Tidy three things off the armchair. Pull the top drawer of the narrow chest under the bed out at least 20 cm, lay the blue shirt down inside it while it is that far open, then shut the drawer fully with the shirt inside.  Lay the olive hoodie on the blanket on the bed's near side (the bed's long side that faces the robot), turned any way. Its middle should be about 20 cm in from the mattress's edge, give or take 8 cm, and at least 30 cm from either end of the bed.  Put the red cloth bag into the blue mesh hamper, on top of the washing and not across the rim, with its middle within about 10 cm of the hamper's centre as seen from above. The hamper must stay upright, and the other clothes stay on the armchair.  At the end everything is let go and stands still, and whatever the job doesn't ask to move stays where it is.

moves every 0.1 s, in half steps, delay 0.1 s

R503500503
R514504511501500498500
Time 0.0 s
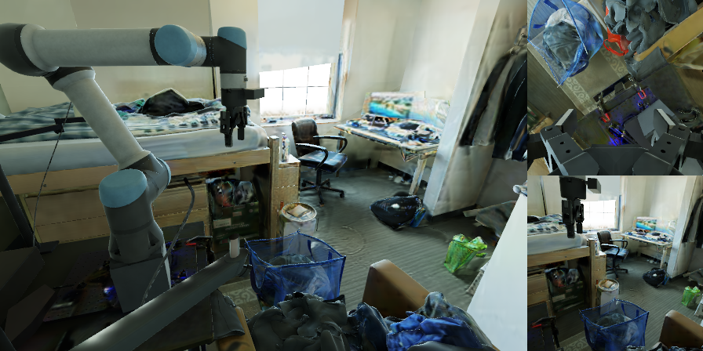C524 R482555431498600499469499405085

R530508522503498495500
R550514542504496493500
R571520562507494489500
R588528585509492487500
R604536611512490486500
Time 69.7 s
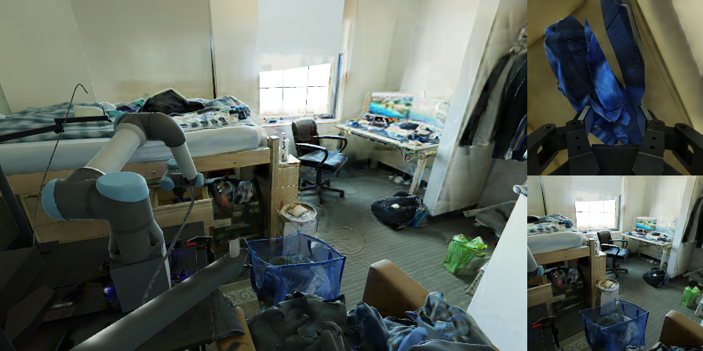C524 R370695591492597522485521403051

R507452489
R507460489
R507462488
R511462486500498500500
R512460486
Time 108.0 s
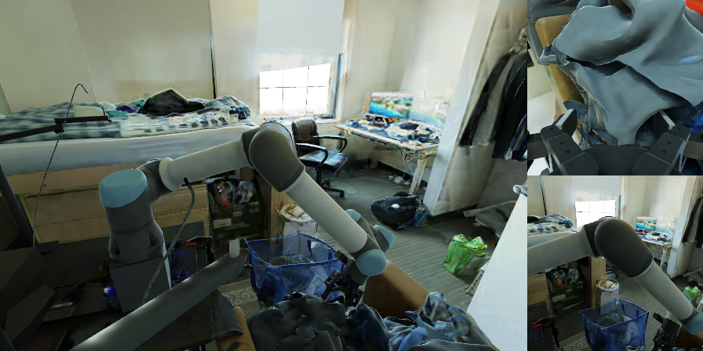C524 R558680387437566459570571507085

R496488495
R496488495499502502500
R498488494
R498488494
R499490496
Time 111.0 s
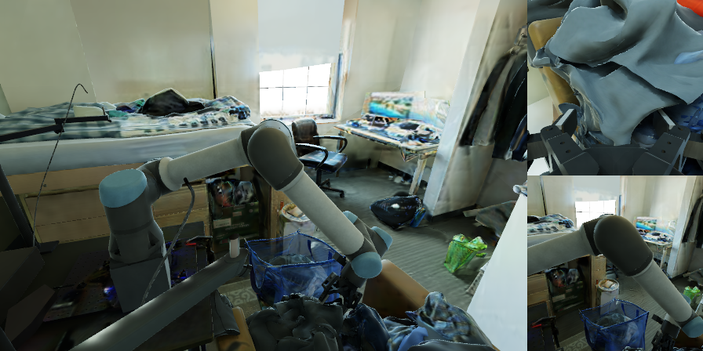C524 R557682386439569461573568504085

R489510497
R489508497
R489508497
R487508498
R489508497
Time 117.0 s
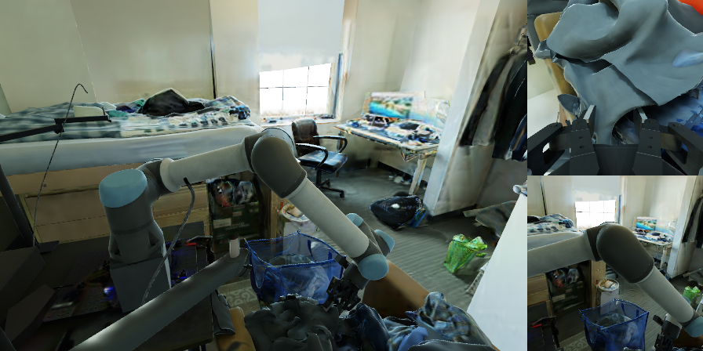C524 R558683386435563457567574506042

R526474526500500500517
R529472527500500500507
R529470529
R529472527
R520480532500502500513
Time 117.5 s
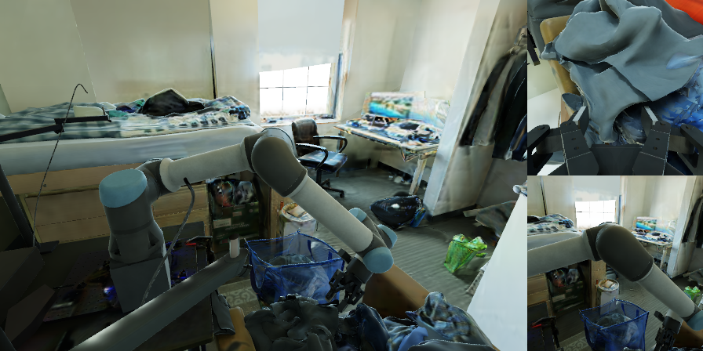C524 R562679390435563457567574506059

R511490536498504499513
R502498541496506499513
R497502545496506499513
R495504547494506500500
R493506548494506502500
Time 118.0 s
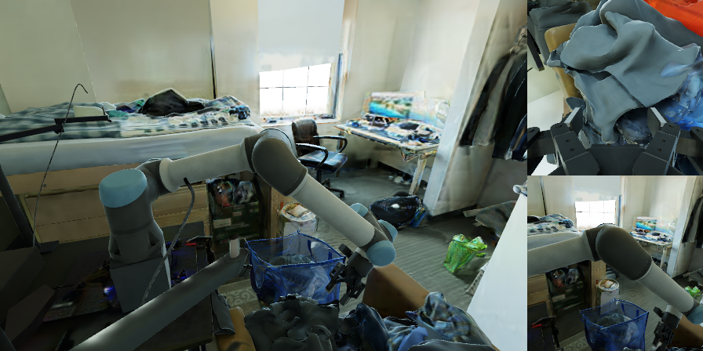C524 R563678395434562458567574504072

R495506545494506502500
R493508546496506501513
R492512544496508499513
R492514544496508499513
R490516545494508500513
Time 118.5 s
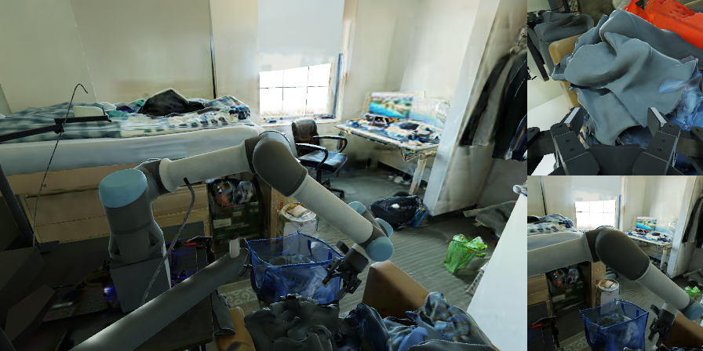C524 R561679402432560458567574499076

R490518545494508500500
R490518545494508502500
R490518543494506502500
R492524536494508502500
R492530529492508502500
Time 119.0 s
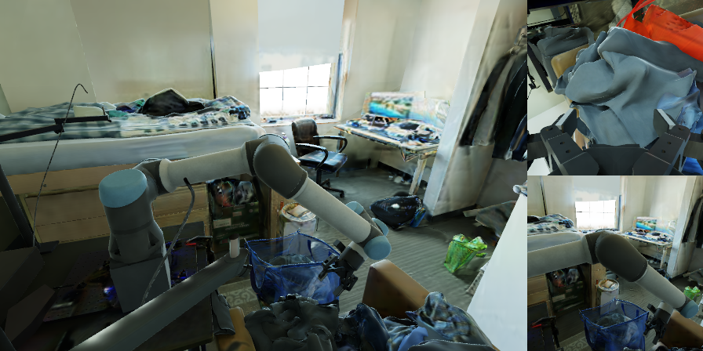C524 R560682409430559459566575494085

R492536523493508504500
R492540521491508505500
R491540519491508505500
R493540519491510505500
R492538517493510504500
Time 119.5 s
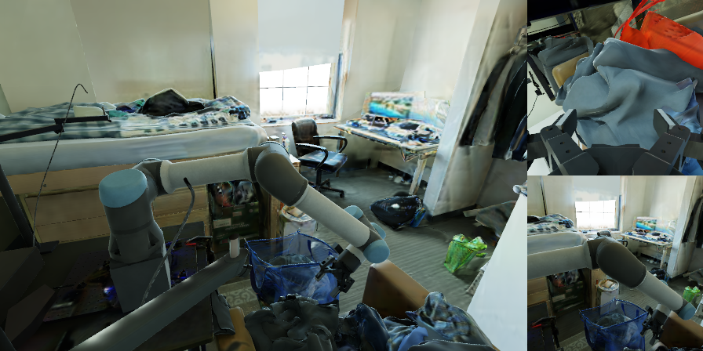C524 R558687412427556460564576488085

R496530514495508504500
R497528511495506504500
R497526509494506502500
R496526507494504502500
R498526507496504501500
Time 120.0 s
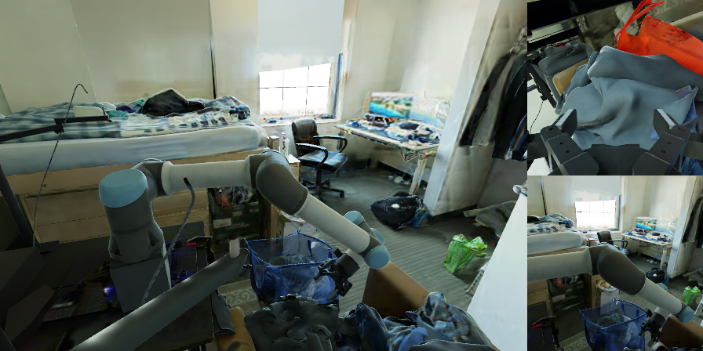C524 R557692414425553461562577483085

R497524505496504501500
R497522505497504503500
R497520505
R499518504497504503500
R499518504
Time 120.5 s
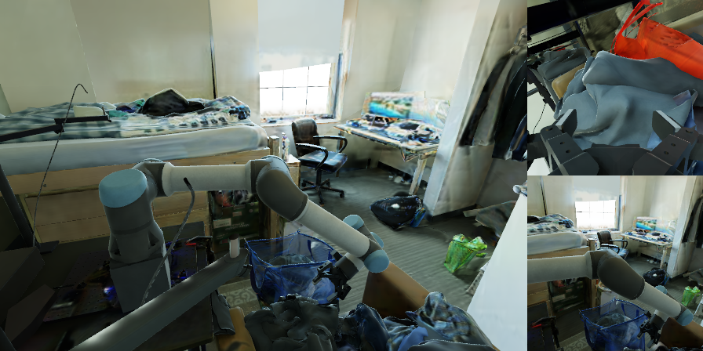C524 R556696415423551461561577480085

R499516504
R499514504498504501500
R499512502
R501510502
R501510502
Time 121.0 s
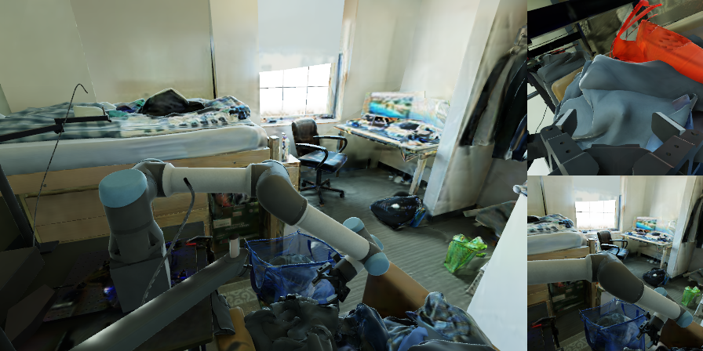C524 R556698416422550462560577478085

R501508502498502501500
R501508502
R501508502
R501508502
R501508502498502501500
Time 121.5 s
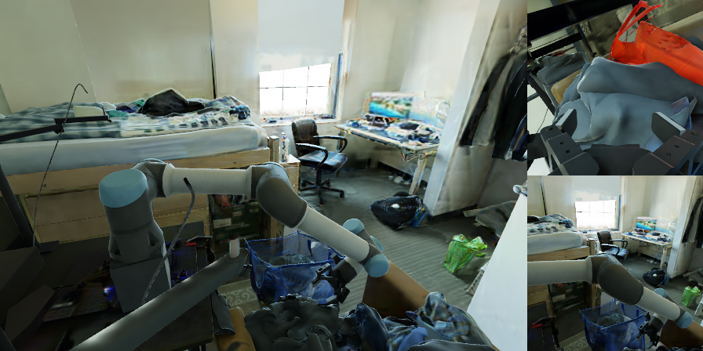C524 R556700416422549462559577477085

R500508500
R500508500
R500508500
R500506500498502501500
R501506502
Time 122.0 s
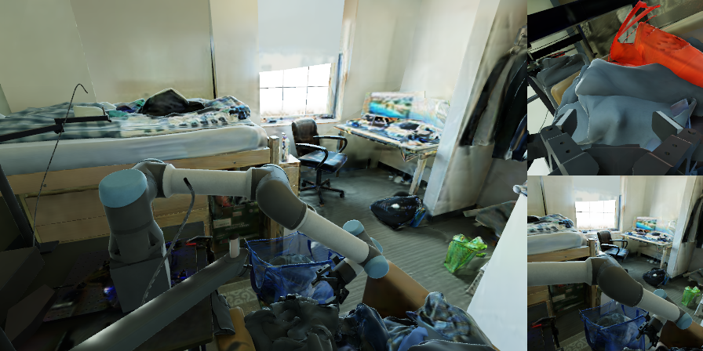C524 R555701416421549463559577476085

R502504501
hold
hold
hold
hold
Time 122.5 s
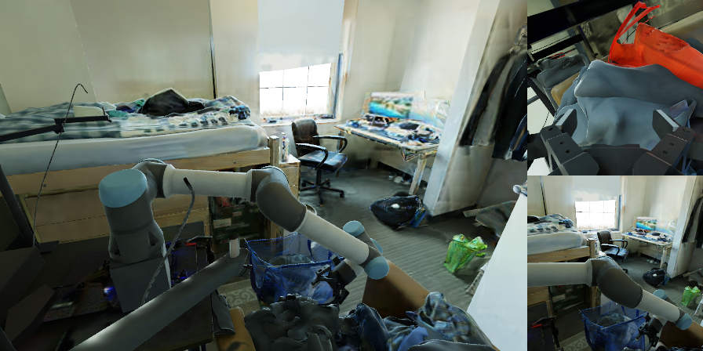C524 R555702416421548463559577476085

hold
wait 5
R490500495
R481500491
R473500487
R470496484
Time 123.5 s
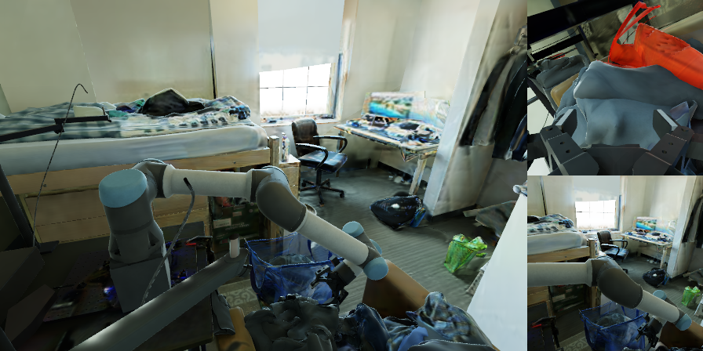C524 R554703416421548463558577476085

R477492486
R479492485
R480490487
R481490487
R481490487
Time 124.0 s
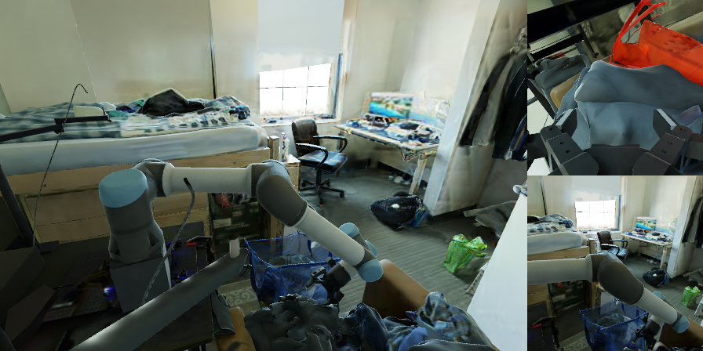C524 R550703415421548463558577476085

R483492486
R483492486
R485492486
R486492488
R488492487
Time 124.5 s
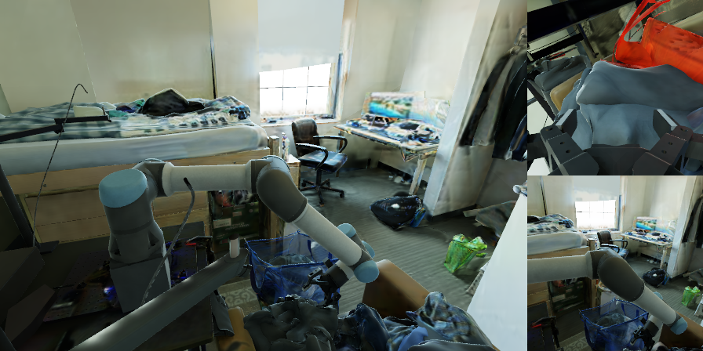C524 R547703414421548463559577476085

R488492487
R488492487
R490492486
R490494486
R490494488
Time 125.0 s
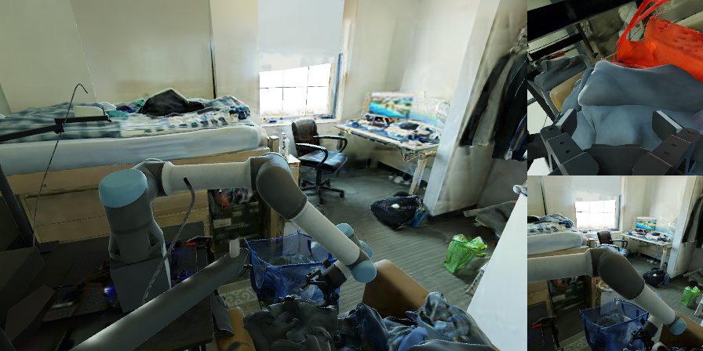C524 R545703413421549463559577476085

R490494488
R490496486
R490496486
R490496486
R489496484
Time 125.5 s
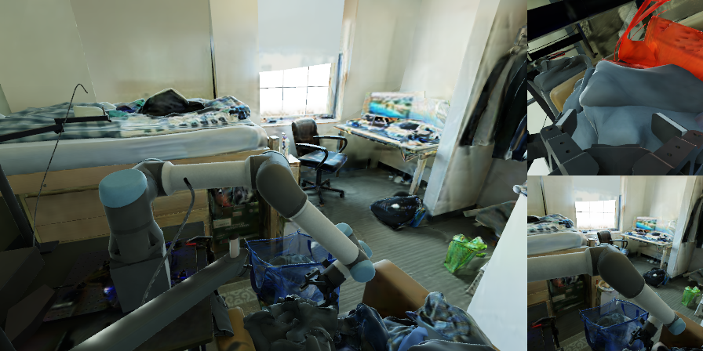C524 R544702413421549463560577476085

R487496485
R487498485
R487498485
R487498483
R485498484
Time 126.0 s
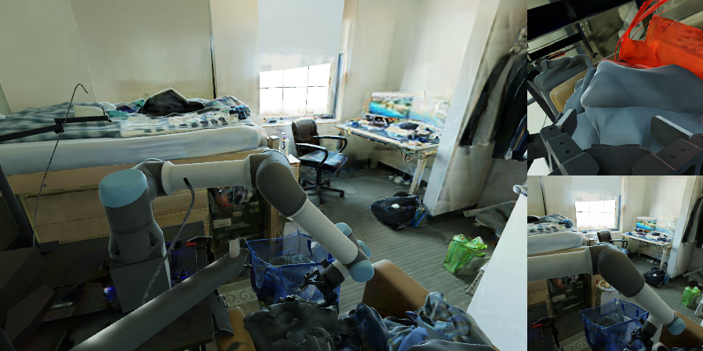C524 R543702413422550463560577476085

R487498483
R487498485
R490498486
R490498486
R490498486
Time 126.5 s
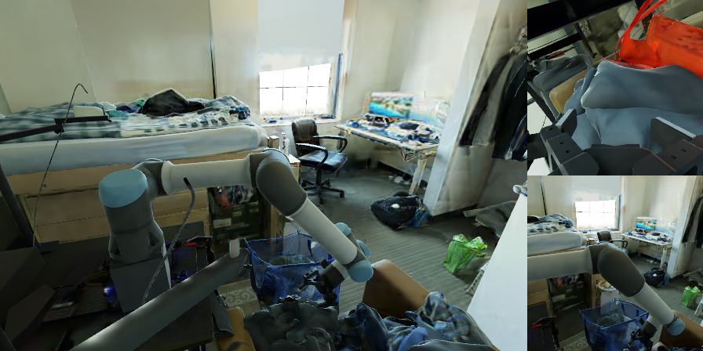C524 R543702413422550463560576476085

R490498486
R490498486
R492498486
R492498486
R492498486
R492498486
R492498486
R492498486
R490498486
R489496493
R489496497
R490496501
R489494505
R490494507
R490494509
R493494511
R495496512
R495496512
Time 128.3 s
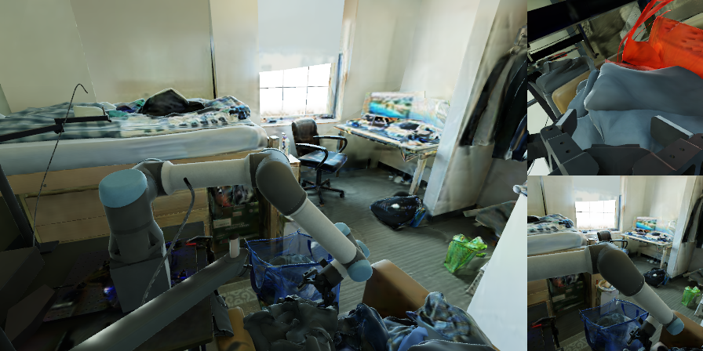C524 R542702414421549463559577476085

R498496513
R498496513
R498496513
R497496511
R498496509
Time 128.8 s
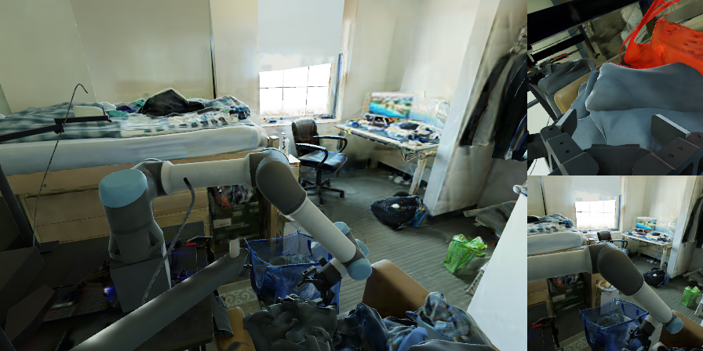C524 R541702415421549463559577475085

R498496509
R498496509
R499496511
R499496511
R499494511
